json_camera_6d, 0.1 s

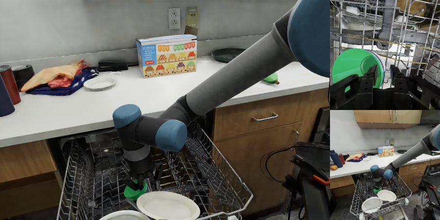R -54 259 706, 16 86 49, 91 -32 26, 25. Camera 343, -5 -89 -46
{"arm": {"position": [-0.054, 0.259, 0.706], "rotation": [-0.382, -0.399, 0.834, 0.910, -0.323, 0.262], "gripper": 0.025}}

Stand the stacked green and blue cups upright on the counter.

{"arm": {"position": [-0.054, 0.260, 0.706], "rotation": [-0.383, -0.399, 0.833, 0.910, -0.321, 0.264], "gripper": 0.022}}
